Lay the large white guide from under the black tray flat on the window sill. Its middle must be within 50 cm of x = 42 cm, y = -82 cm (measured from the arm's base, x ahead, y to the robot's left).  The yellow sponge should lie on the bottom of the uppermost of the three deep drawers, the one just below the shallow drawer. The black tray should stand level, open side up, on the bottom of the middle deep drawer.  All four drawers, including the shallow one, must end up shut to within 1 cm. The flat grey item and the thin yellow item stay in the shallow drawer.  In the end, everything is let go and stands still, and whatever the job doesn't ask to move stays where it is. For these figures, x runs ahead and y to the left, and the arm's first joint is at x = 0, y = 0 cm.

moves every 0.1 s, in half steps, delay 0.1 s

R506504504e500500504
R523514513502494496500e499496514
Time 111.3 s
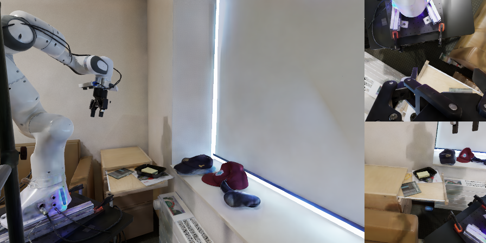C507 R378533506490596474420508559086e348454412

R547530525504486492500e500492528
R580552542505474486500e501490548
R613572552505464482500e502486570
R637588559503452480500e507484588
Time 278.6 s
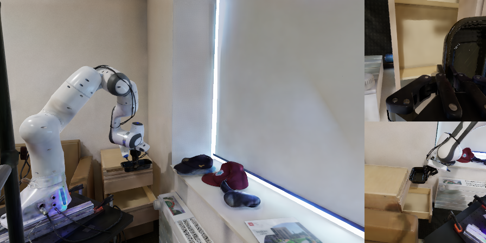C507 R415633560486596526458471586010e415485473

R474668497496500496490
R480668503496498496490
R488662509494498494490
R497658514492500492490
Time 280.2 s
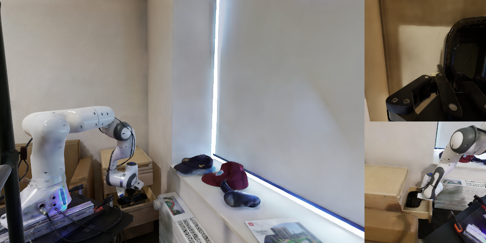C507 R404704569490597520456478587010e406546500

R496574536523502511490
R501562526518502507490
R505542518512500503490
R503526514510500501490
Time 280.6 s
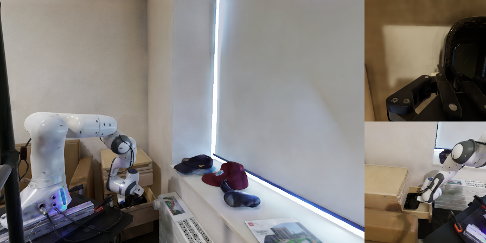C507 R403713573486595527458470586010e407559495

R501516510508500502528
R498514504506500502528
R498512502506498502527
R496512500506498502519
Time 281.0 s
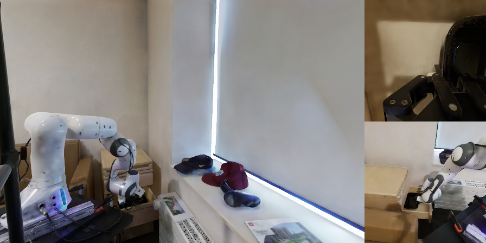C507 R404714574486595528458468585024e407562494

R496510500504498502510
R498506500
hold
hold
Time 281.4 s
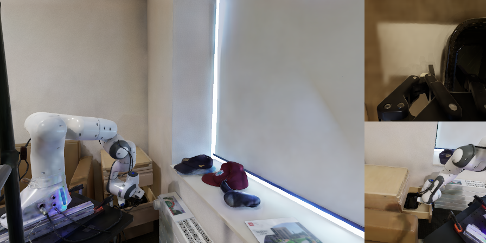C507 R403716574485594529458467584039e407564493

R500496502
R500496502
hold
hold
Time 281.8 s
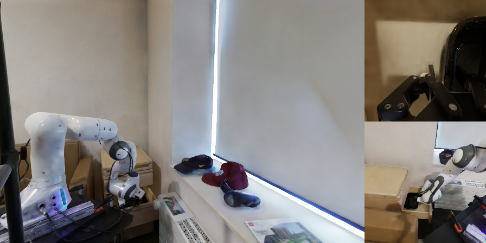C507 R403716575485594530458466584039e407565492

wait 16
R498500496
R498500496
R498500496
hold
hold
hold
hold
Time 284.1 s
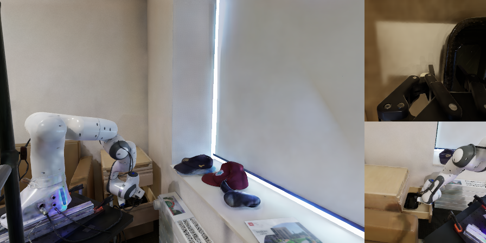C507 R403716574485594530457466584039e407563493

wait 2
R503472490
R509442481
R515394475492486494500
R521352473485470491500
R524324463477450483500
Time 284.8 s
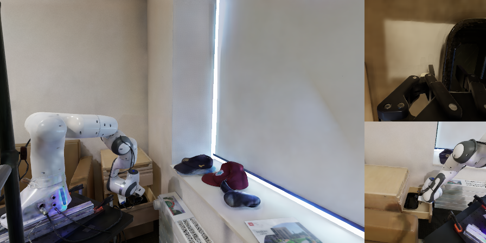C507 R405710573485595528453468583039e409556494

R525312447471434480500
R533346416475418477511
R538386392479406477511
R543442369487398483520
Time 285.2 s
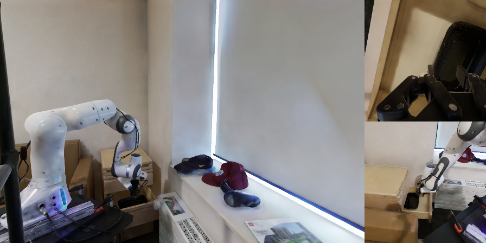C507 R411686568490599513427484566045e413531496

R546482361493394486512
R547506363500394492522
R549514371502392492514
R546522387506394494523
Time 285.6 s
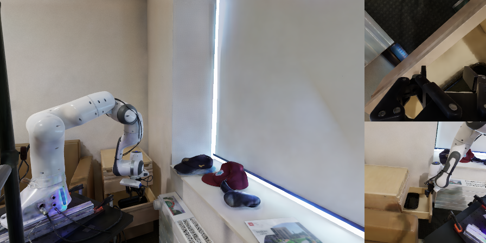C507 R420683547496600502402495521064e418520491

R545528401508394494516
R523556445508424498511
R503582486510454499500
R476590533512480503500e485596525
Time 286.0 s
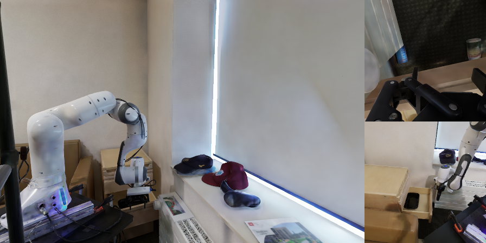C507 R429687528500600498403500477085e422521487

R461594564514492503500
R457576585514494503500
R457554592516496501500
R453536601518500503500
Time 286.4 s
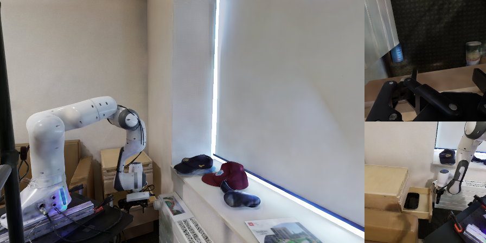C507 R425696530499600499404499472086e420529490

R448526607520502503500
R432524620522506505500
R415526631527510509500
R396528650531512510500
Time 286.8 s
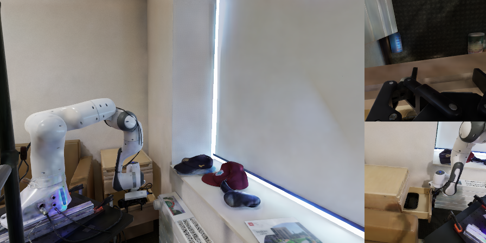C507 R419697541500600504404502472086e413532496

R381530661533514512500
R373530663533514514500
R373530661533514514500
R375528659535514514500
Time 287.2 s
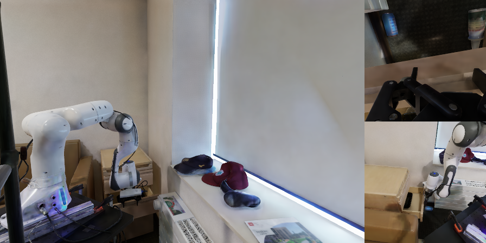C507 R408698556499599513403502476086e406536501

R379528659535514514500
R388526648533512514500
R398524640529510512500
R418522617525508511500
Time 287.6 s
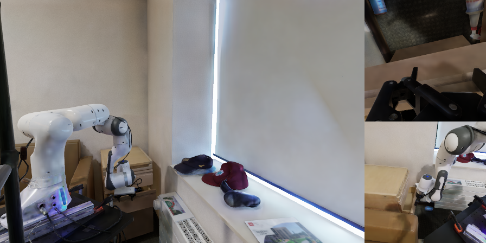C507 R392699575497597524402501481086e396542506

R437518598521508511500
R450518583517506511500
R458516572515506509500
R462516568513506509500
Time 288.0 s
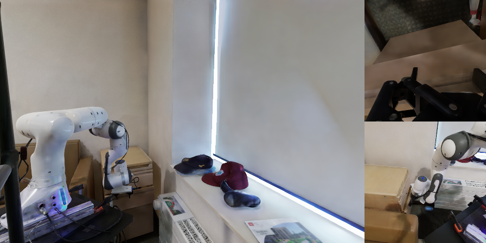C507 R387699583496596529402501482086e392547507

R464514568510504507500
R462514568508504508500
R462514568508504508500
R467514556508502508500
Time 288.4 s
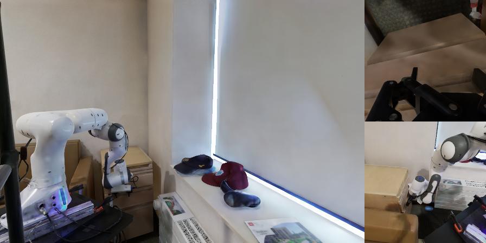C507 R384699588495595530401501483086e391549507

R474514545508502508500
R500498502504502508500
R520480469500504508500
R541462436496502506500
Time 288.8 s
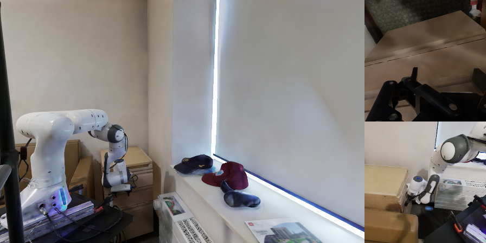C507 R383700590496595530401501484086e391549507

R553446407494502506500
R558434391492500504500
R554426383490498505500
R525440414492498504500
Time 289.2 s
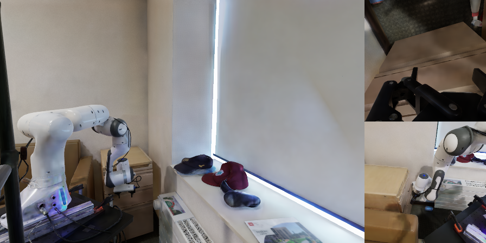C507 R394695578497597526401500485086e396541506

R499456448496500506500
R479472479500498508500
R470486498502498508500
R470494506504498508500e500498500
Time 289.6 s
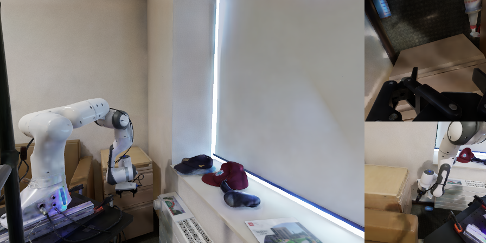C507 R399689569497598522401500486086e400532505

R472496510504498506500e500502500
R479496511504498506500
R488498509
R496498508
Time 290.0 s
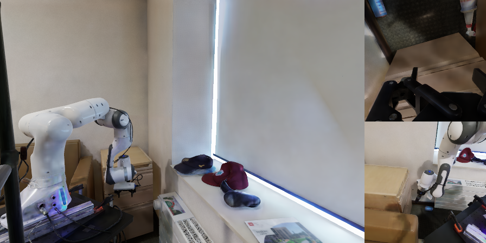C507 R396689569495597522401498485086e399531505

R502500504
R506502502
R504502502
hold
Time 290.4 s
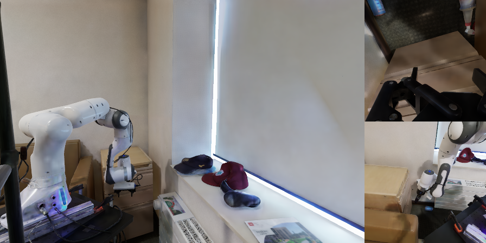C507 R395688570494597523401497485086e400531505

hold
R498504502
R498504502
R500504502
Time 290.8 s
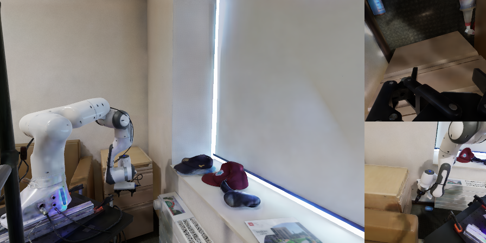C507 R395688570494597523401497485086e400531505

R500504502
R502504502
R502504502
R500504502
R502504502
R502504502
R502504502
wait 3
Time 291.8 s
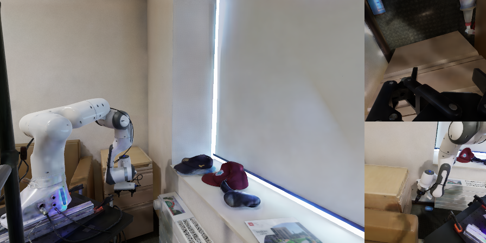C507 R395689570494597523401497485086e400531505

hold
hold
hold
hold
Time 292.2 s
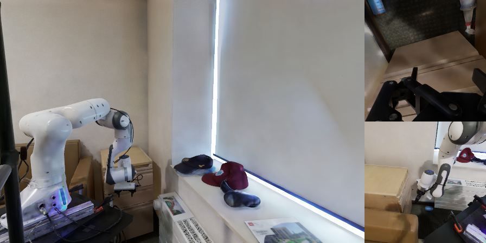C507 R396689570494597523401497485086e400532505

hold
hold
hold
hold
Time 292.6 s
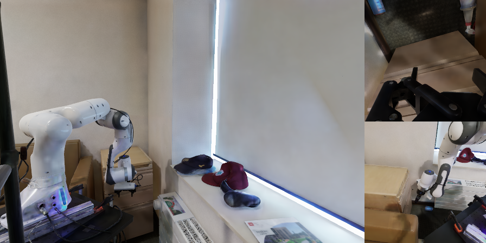C507 R396689570494597523401497485086e400532505

hold
hold
hold
hold
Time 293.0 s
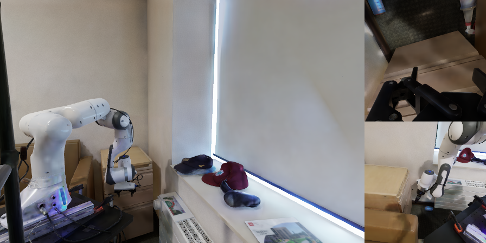C507 R396689570494597523401497485086e400532505

done
